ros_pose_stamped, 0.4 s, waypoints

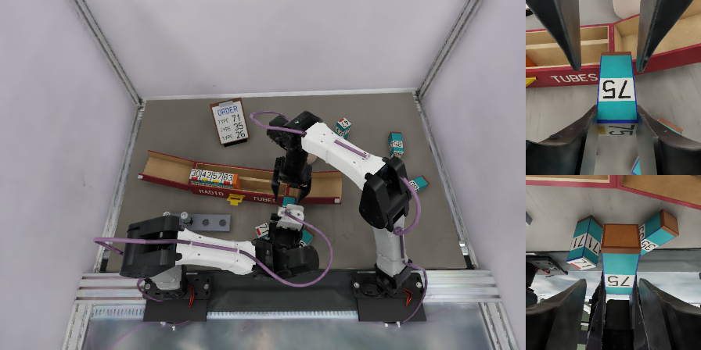R 219 -24 151, -21 14 -97, -19 -98 -10, 56. L 166 -20 129, 95 -16 -28, -19 -98 -7, 35. Camera -157 10 965, 49 4 -87, 0 -100 -5
right_pose: {position: {x: 0.2191, y: -0.0235, z: 0.1509}, orientation: {x: -0.988, y: 0.088, z: 0.113, w: 0.058}}
right_gripper: {position: 0.0559}
left_pose: {position: {x: 0.1663, y: -0.0200, z: 0.1287}, orientation: {x: 0.794, y: -0.094, z: 0.600, w: 0.030}}
left_gripper: {position: 0.0353}

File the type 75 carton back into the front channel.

right_pose: {position: {x: 0.2343, y: -0.0336, z: 0.1705}, orientation: {x: -0.988, y: 0.083, z: 0.124, w: 0.045}}
right_gripper: {position: 0.0557}
left_pose: {position: {x: 0.2056, y: 0.0671, z: 0.1581}, orientation: {x: 0.863, y: 0.063, z: 0.498, w: 0.050}}
left_gripper: {position: 0.0244}
